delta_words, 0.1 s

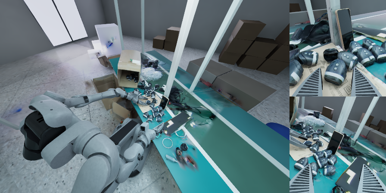R 89 685 361, 45 40 80, 89 -31 -35, 119. L 30 828 689, 89 45 0, -3 8 -100, 76. Camera 871, 1 73 68, 100 -1 0

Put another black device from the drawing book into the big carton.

L right 3 down 2 tipaway 0 open 2
